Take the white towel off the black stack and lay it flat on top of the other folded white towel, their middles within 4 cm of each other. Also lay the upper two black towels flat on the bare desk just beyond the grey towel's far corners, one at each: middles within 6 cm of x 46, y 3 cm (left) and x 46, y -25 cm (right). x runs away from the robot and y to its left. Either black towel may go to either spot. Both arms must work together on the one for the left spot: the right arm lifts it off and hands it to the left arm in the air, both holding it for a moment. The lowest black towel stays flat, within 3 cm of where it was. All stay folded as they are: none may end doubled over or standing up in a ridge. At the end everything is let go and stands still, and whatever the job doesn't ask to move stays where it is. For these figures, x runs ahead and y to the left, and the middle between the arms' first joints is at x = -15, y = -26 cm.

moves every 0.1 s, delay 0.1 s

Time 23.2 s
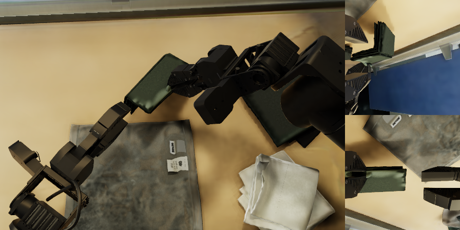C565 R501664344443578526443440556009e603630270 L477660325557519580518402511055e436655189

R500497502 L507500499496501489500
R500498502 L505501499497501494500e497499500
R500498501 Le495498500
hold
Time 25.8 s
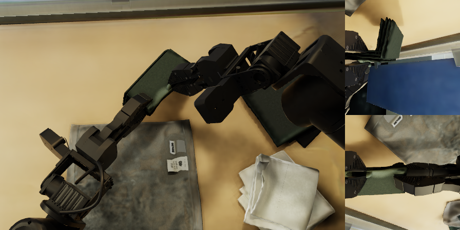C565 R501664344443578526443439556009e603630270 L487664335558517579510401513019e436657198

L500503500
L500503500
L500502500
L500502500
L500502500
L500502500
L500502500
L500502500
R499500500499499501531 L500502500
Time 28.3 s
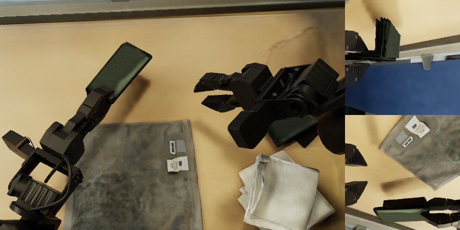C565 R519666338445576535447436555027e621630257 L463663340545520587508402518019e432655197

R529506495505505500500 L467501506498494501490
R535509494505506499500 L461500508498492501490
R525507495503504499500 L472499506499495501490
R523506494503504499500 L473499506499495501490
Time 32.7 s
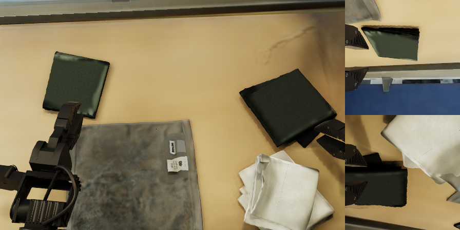C565 R585682323464571560464430561027e651577234 L446672334511538592505407537033e436654187

L497482494497499500500
L498484496
L498487496498500500500
L498491496
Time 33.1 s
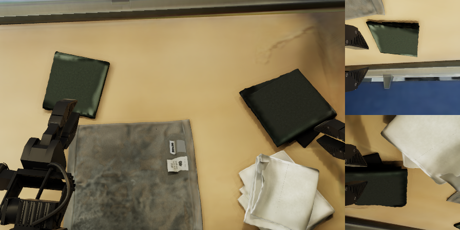C565 R585682323464571560464430561027e651577234 L446667331511542590504409542033e435654187

L498491498499499501500
L498493497
L499491498499500500500
L498492498
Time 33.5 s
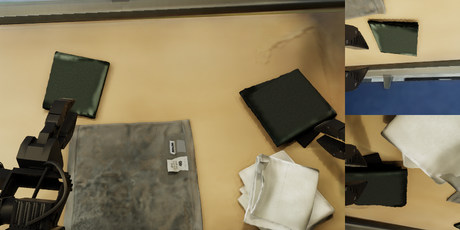C565 R585682323464571560464430561027e651577234 L445664330511544589505410543033e435653187

L497493499
L498496500
hold
hold
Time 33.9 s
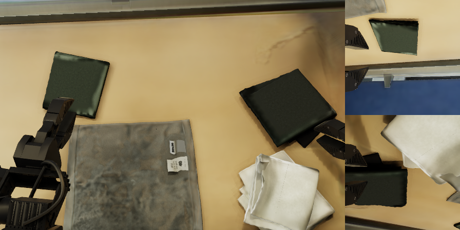C565 R585682323464571560464430561027e652579234 L445662330511544589505410543033e434653187

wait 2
R496505505
R493511510500502500500
R493512512
R494509510
R496506508501501500500
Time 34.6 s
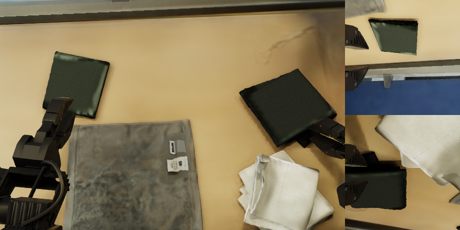C565 R583686326465571561465430562027e652589232 L445662330510544589505410543033e434653187

R497505507
R497505507
R498504507
R498504506
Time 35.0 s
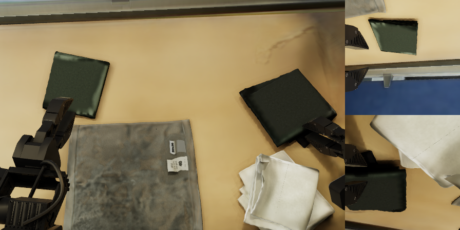C565 R581689328465571561465430562027e651597230 L445662330510544589505410543033e434653187

R499504506
R499505505
R500504502500501500473
R501504499500501500473
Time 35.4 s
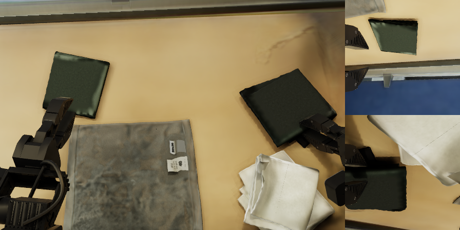C565 R581690330465570562466429562018e651600229 L445662330510544589505410543033e434653187

R501502499500500500482
R501502499500500500483
R501502499499500500483
R501502499499500500483
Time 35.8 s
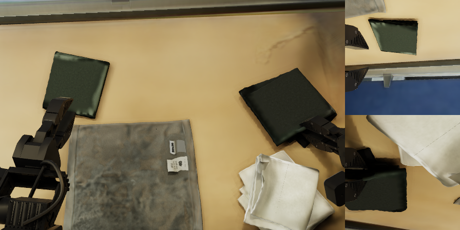C565 R581690330465570562466429561018e651601229 L445662330510544589505410543033e434653187

hold
hold
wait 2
R500486500
R500471500
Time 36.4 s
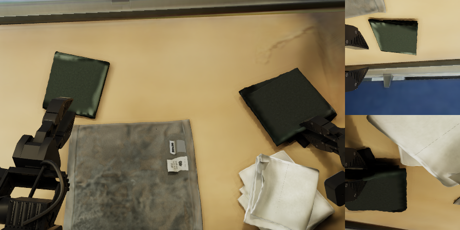C565 R581689329466571561467430563018e651597230 L445662330510544589505410543033e434653187

R496459503502503499490
R493458505502505499490
R487459504501507500490
R487458508502509500490
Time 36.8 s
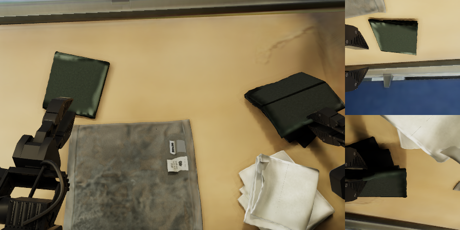C565 R581675330472572563471431566018e652588232 L445662330510544589505410543033e434653187

R488471505502505501490
R491486503
R498495503
R498495503
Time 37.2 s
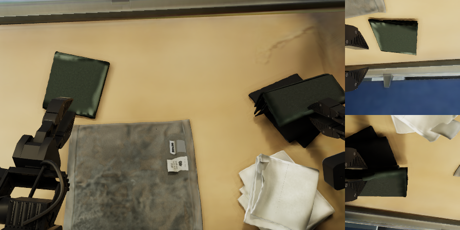C565 R578669330475572565475430567017e652587233 L445662330510544589505410543033e434653187

R499495503
R499495503
R499496502
R498498501
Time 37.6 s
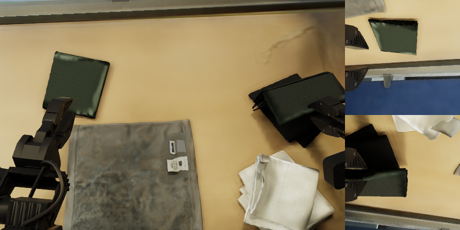C565 R578668331475571566475430566017e652587233 L445662330510544589505410543033e434653187

hold
hold
hold
hold
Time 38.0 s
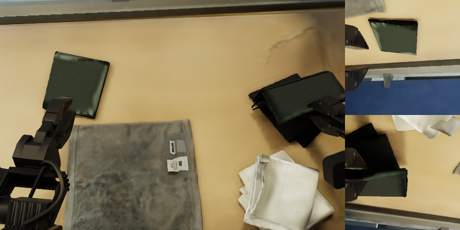C565 R578668331475571566475430566017e651592232 L445662330510544589505410543033e434653187

R488500509
R476501517
R468501522500501503490
R476499516
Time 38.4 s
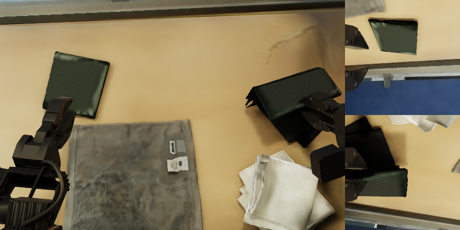C565 R571669336475572565473430567017e648608232 L445662330510544589505410543033e434653187

R477498517
R474501519
R467501522
R477500515
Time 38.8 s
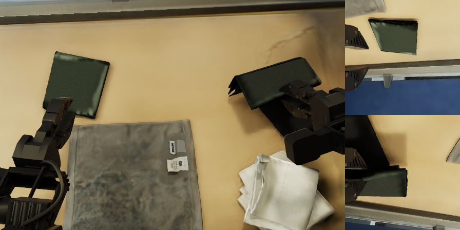C565 R561669343475571565474430566017e639622238 L445662330510544589505410543033e434653187

R478500516
R475502519
R468502521
R478501515
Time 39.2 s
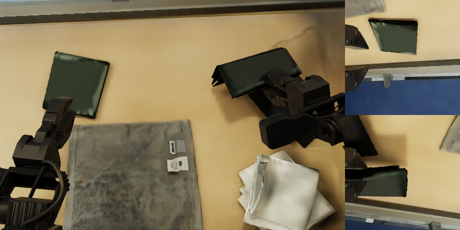C565 R551669350475571566474430566017e630630246 L445662330510544589505410543033e434653187

R478501514
R474502518
R468502521
R478501515
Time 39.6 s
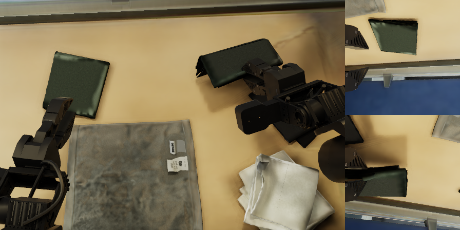C565 R541669357474571566474430566017e620634253 L445662330510544589505410543033e434653187

R479501514
R474503518
R468502520
R478501514
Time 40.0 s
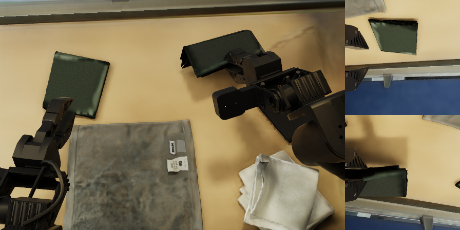C565 R531670364474571566475430566017e610635260 L445662330510544589505410543033e434653187

R478501514
R475503518
R467502520
R478501514
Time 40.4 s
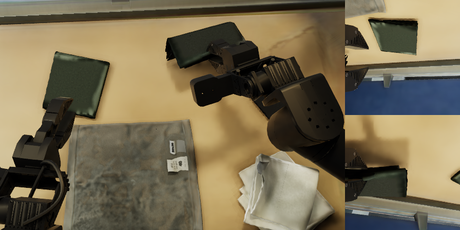C565 R522670371474571566475430566017e600635267 L445662330510544589505410543033e434653187

R478501515
R475502519
R468501520
R479501512
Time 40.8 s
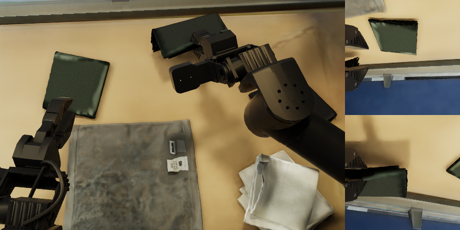C565 R511670379474571566475429566017e588632272 L445662330510544589505410543033e434653187

R480504509
R477509510
R481512498
R492514487
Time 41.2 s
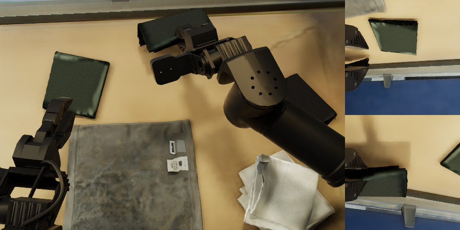C565 R504673380474571566475429566017e584632274 L445662330510544589505410543033e434653187

R505516476e518508492
R510516468e526510488
R509511478
R507512476
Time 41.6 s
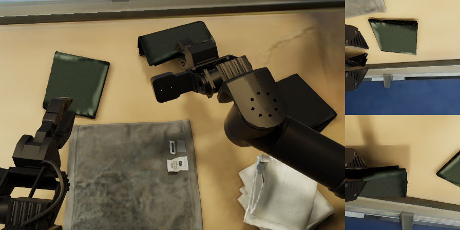C565 R507677372474571566475429566017e588634271 L445662330510544589505410543033e434653187

R510513470498499499490
R508513476497499498490
R508514478495499498490
R509516475494500497490
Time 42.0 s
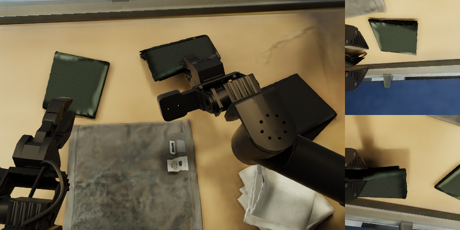C565 R510680363475573564473432568017e593637267 L445662330510544589505410543033e434653187

R508515479495500498490
R505514483495499498490
R506514485494500497490
R505514486494500497490
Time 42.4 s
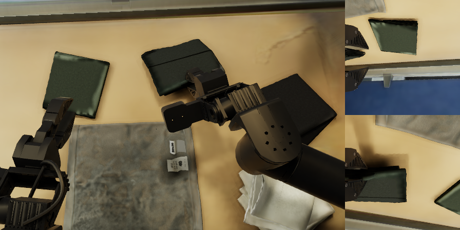C565 R513686356478579558471438573017e595638266 L445662330510544589505410543033e434653187

R503511488496499498490
R503509491496500499490
R503510492496500499490
R502509493497500499490
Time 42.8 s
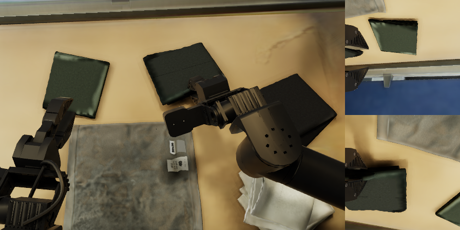C565 R514689353479582554470442576017e596638265 L445662330510544589505410543033e434653187

R502509493497500498490
R503510493496500498490
R502509495497500498490
R501506496
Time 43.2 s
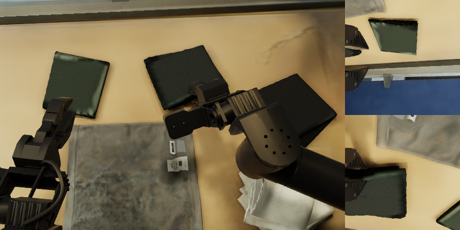C565 R515691351480584551469445578017e595638265 L445662330510544589505410543033e434653187

R501506496498500499520
R501505497498500499519
R501504498499500500517
R500502498499499500507
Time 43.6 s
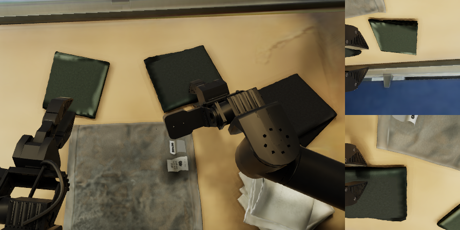C565 R515692351481585550469447579034e595638265 L445662330510544589505410543033e434653187

R500502498
hold
hold
hold
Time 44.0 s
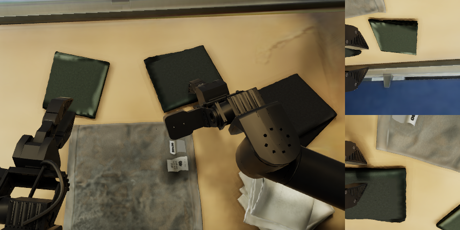C565 R515692350480585549468447579035e596637265 L445662330510544589505410543033e434653187

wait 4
R503487492
R506473484501501500500
R506461480
R506459476
R508454476
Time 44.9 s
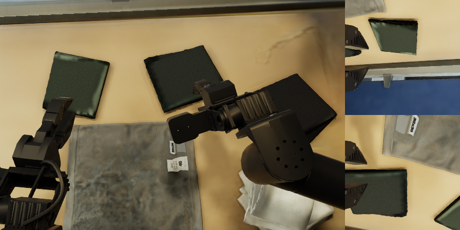C565 R519677341482585549469448579035e601635266 L445662330510544589505410543033e434653187

R508452475
R503470486
R499490496
hold
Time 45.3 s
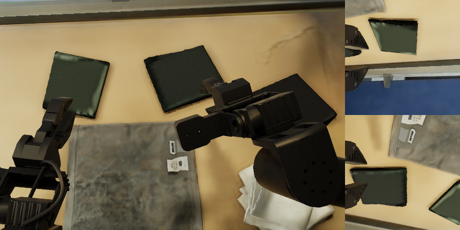C565 R520667336481585550469447579035e604632267 L445662330510544589505410543033e434653187

hold
hold
hold
hold
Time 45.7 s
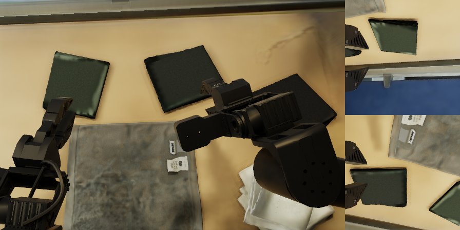C565 R520667336481585550469447579035e604632267 L445662330510544589505410543033e434653187

hold
hold
hold
hold
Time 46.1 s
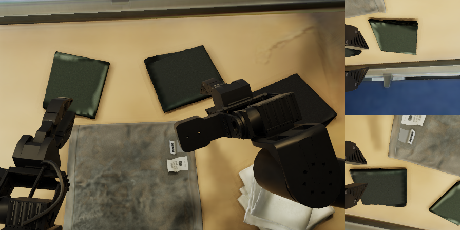C565 R520668336481585550469447579035e604632267 L445662330510544589505410543033e434653187

hold
hold
hold
hold
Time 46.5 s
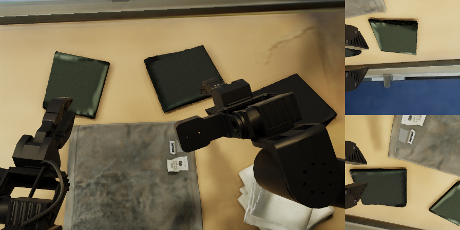C565 R520668336481585550469447579035e604632267 L445662330510544589505410543033e434653187

done
